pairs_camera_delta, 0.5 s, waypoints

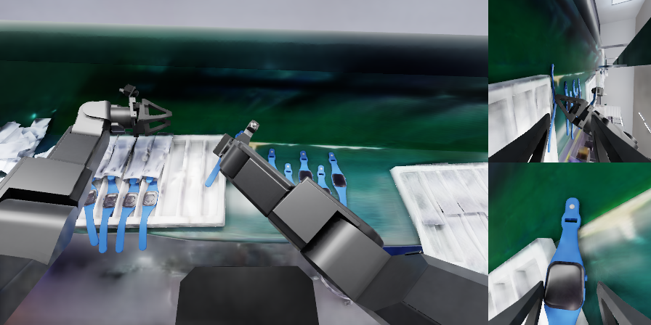R -41 -36 694, -15 -11 98, 80 57 18, 55. L -220 -126 619, 91 -8 42, 36 -40 -85, 42. Base. Camera 625, 1 -50 -87

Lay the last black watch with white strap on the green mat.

R: position x=-6 y=+3 z=+12 rotation rx=-0.3 ry=+0.2 rz=+0.5 grip=+1 | L: position x=+0 y=+0 z=+0 rotation rx=+0.1 ry=+0.0 rz=+0.0 grip=+2 | base forward=+0 left=+0 turn_left=+0.0
